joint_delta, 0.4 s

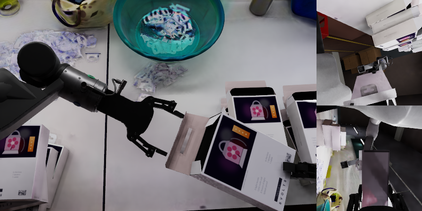R joints -54 64 18 -117 -79 -48 -66, 207 -144 274, 15 95 28, -13 -27 96, 48. L joints -106 61 119 -103 108 24 69, 278 64 300, -40 -87 -29, 86 -47 22, 70. Camera 124 95 803, 38 -3 -92, -5 -100 1

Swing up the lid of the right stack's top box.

R500500500500500500500458 L527475534512474430485501
